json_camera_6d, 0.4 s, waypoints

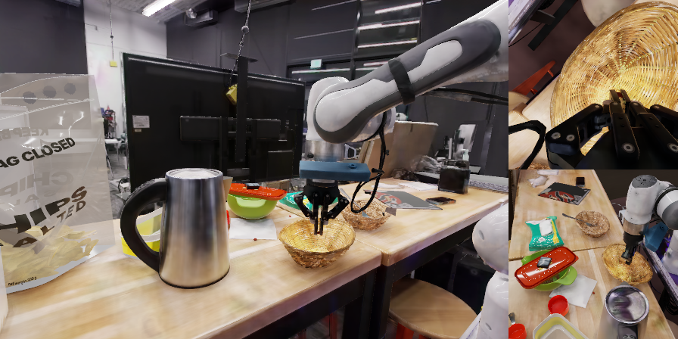R 157 145 624, -2 98 18, -99 -5 13, 8. Camera 323, 4 -98 -17
{"arm": {"position": [0.157, 0.145, 0.624], "rotation": [-0.141, 0.176, -0.974, -0.990, -0.046, 0.135], "gripper": 0.008}}

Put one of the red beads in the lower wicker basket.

{"arm": {"position": [0.141, 0.179, 0.619], "rotation": [-0.153, 0.164, -0.975, -0.987, -0.065, 0.144], "gripper": 0.000}}
